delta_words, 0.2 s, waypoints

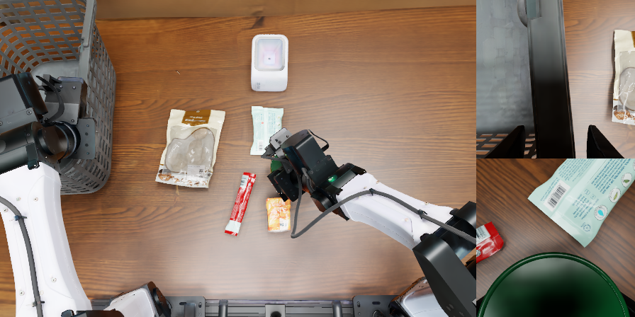R 58 857 278, -31 85 42, 80 0 60, 68. L -325 661 290, -11 87 49, 99 13 -2, 40. Camera 915, -5 94 33, 100 5 0

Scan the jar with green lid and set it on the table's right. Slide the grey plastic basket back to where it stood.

R right 0 tipaway 0 close 40 L right 0 tipaway 0 close 40
